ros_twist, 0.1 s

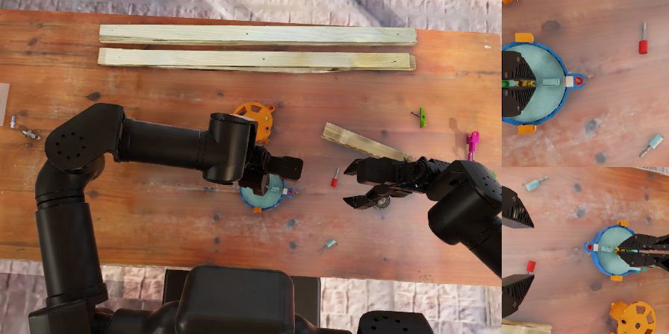R 338 -250 129, 0 42 -91, 100 0 0, 59. L 339 -41 57, -3 -17 -99, -98 17 0, 7. Camera 141 -22 1122, 22 2 -97, 7 -100 0

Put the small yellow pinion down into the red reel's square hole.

right_twist: {linear: {x: 0.000, y: 0.000, z: 0.000}, angular: {x: 0.00, y: 0.00, z: 0.00}}
right_gripper: {position: 0.060}
left_twist: {linear: {x: 0.001, y: -0.004, z: 0.000}, angular: {x: 0.00, y: 0.00, z: -0.30}}
left_gripper: {position: 0.000}
